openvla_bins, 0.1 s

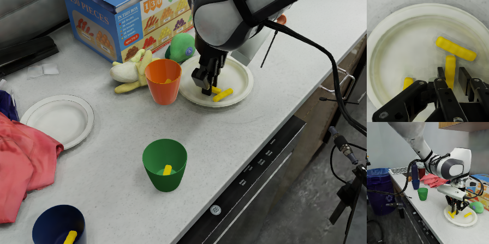R 60 -81 855, 0 64 77, -49 67 -56, 25. Camera 612, 0 -65 -76

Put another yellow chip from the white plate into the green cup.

128 128 128 128 128 128 64
